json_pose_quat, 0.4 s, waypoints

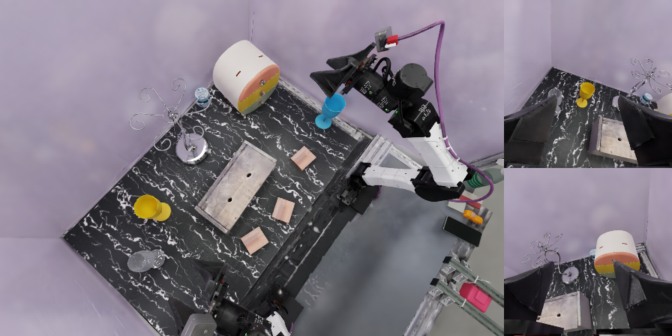R 322 -302 504, 100 -6 6, -3 -94 -35, 90. L 265 311 480, 98 22 2, 21 -94 26, 91. Camera 207 161 1056, 16 -23 -96, -79 -62 1
{"right": {"position": [0.322, -0.302, 0.504], "rotation": [0.108, -0.672, 0.140, -0.719], "gripper": 0.090}, "left": {"position": [0.265, 0.311, 0.480], "rotation": [0.015, 0.680, 0.169, 0.713], "gripper": 0.091}}

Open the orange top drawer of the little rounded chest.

{"right": {"position": [0.337, -0.304, 0.479], "rotation": [0.094, -0.700, 0.134, -0.695], "gripper": 0.050}}
